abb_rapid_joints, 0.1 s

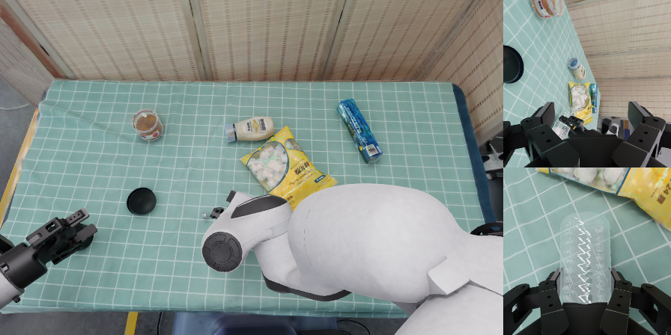R joints 7 20 23 -141 -85 160 94, 405 15 34, 37 -5 -93, -48 -87 -14, 52. L joints 26 -11 21 -162 -77 106 20, 374 325 223, 66 -70 -28, 14 -26 96, 85. Camera 224 -23 860, 37 0 -93, -5 -100 -2
T_ROB_R: MoveAbsJ [6.6,20.0,23.4,-141.3,-85.1,159.9,94.3], vmax, fine, tool0;
T_ROB_R: g_MoveTo 51.5;
T_ROB_L: MoveAbsJ [26.4,-10.8,20.8,-161.7,-76.8,106.0,19.6], vmax, fine, tool0;
T_ROB_L: g_MoveTo 84.6;

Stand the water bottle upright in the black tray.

T_ROB_R: MoveAbsJ [6.2,19.4,23.7,-141.8,-83.5,160.2,92.8], vmax, fine, tool0;
T_ROB_R: g_MoveTo 12.0;
T_ROB_L: g_MoveTo 84.7;
